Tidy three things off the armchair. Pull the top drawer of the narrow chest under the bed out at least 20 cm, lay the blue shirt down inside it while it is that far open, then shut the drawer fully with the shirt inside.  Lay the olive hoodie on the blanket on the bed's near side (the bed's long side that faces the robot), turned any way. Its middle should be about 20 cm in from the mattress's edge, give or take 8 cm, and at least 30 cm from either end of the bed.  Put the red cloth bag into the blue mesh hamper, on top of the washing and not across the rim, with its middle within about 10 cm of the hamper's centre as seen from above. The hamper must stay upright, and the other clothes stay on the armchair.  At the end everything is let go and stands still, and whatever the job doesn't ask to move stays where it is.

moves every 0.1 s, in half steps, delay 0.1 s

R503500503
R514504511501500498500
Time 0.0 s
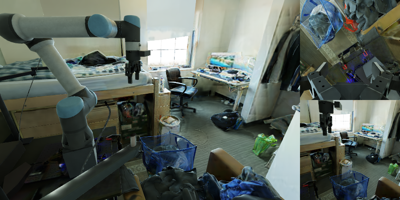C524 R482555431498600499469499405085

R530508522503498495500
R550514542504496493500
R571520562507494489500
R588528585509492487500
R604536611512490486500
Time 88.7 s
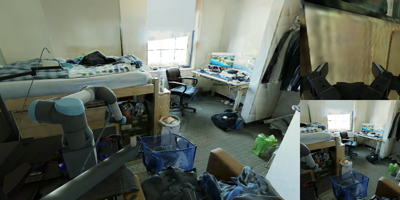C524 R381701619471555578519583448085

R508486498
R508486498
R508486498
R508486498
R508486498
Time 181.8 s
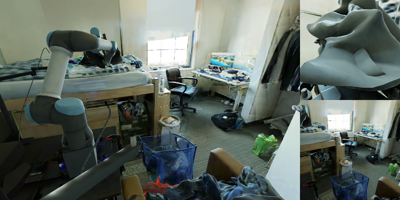C524 R375517634480543588523589462008

R502546514485500500492
R502548514485500500492
R502544512486500502492
R498544509488498502492
R495544506490498501492
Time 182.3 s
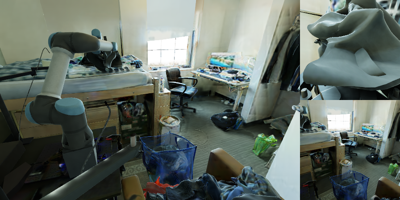C524 R375524636480549585523586455008

R493548504490500501492
R493548504492500500493
R490550503492500500493
R490550501494500500494
R491552498494500500494
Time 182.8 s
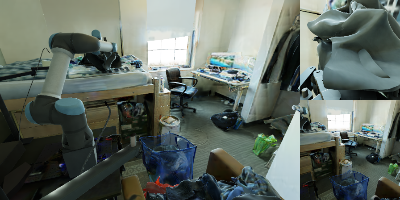C524 R374527636479551583523586454006

R493552498
R493552498494502500495
R495550497494502500496
R495550497494502500496
R497550497494502500496
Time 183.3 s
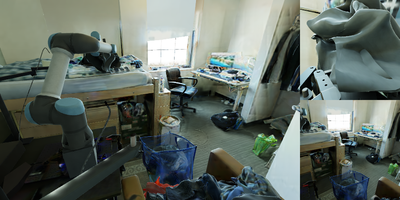C524 R371529635478550584523586454004

R499550496494502500496
R501550498492502500495
R501548498491502498495
R501546498491502498496
R501546498491502498496
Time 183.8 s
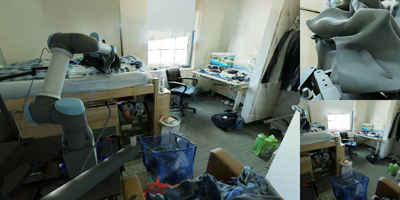C524 R370531635478550584523586455004

R501546498492502500496
R501544498492502500497
R501544498492502500497
R501544498492502500497
R499544498494502500497
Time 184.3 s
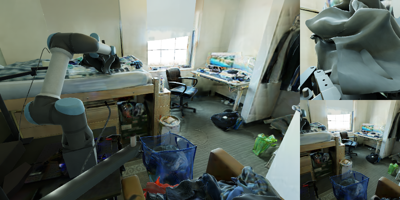C524 R370533635479550584523586454003

R499544498494500500497
R499544498494500500497
R499542498492500500497
R499542498492500500497
R498544499492500500497
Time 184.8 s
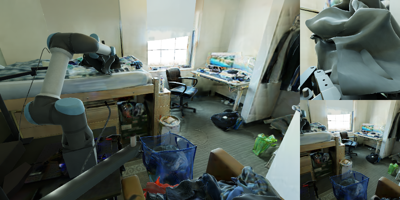C524 R369533634479550584523586455003

R498544499492500500497
R498544499492500500497
R499544498492500500497
R499544498492500500497
R500544500492500500497
R500544500492502500497
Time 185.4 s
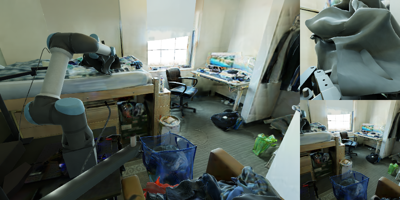C524 R369534634479550584523586455003

R500544500490502501497
R500544500490502501497
R500544500489500499497
R502544499491500498497
R502544499491500498497
R502544499492500500497
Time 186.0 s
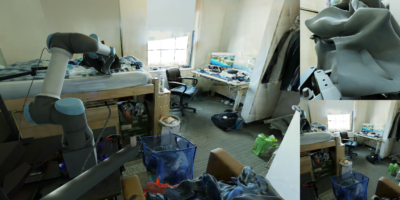C524 R369534634479550584523586455003

R502544501492500500497
R502544501490500501497
R500500500500500500497
hold
R505492503
R507496502
R507496502
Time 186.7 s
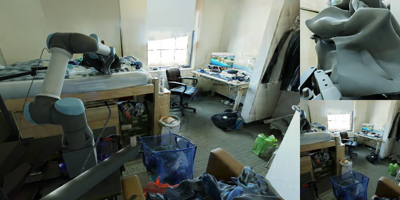C524 R368533634479549584523586455003

R504500501
R504500501
R504502501
R504502501
R496502501500500500518
R488502503500500500518
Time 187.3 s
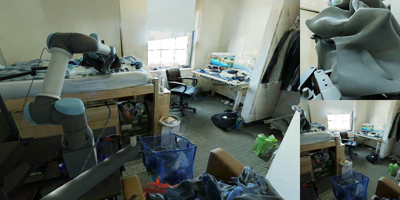C524 R369533634479549584523586455003

R488502502500500500518
R482502503500500500539
R480502502500500500531
R476504503498500501522
R475504501498500501522
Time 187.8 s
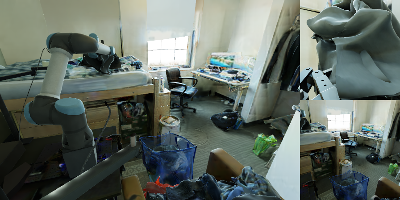C524 R367532635479549584523586456026

R475506501498500501532
R477506501498500501521
R480506502500500500521
R480506502500500500521
R482506501500500500511
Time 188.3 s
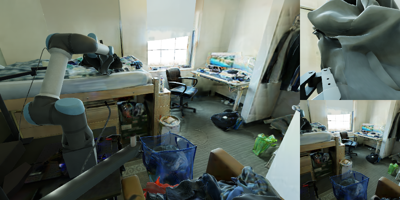C524 R365532635479549584523586455053

R482506501
R484506501
R486504502
R488504502500500500521
R488504502500500500521
